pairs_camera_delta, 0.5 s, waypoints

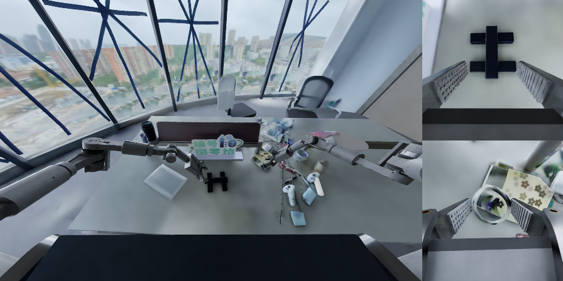R 441 163 905, -30 52 80, 60 -55 58, 65. L -30 231 789, 52 60 61, 6 69 -72, 78. Base. Camera 811, 0 -73 -68

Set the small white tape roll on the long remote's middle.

R: rotation rx=+0.0 ry=+0.0 rz=+0.1 grip=-6 | L: position x=-17 y=-3 z=-5 rotation rx=-0.1 ry=-0.1 rz=-0.1 grip=+2 | base forward=+0 left=+0 turn_left=+0.0
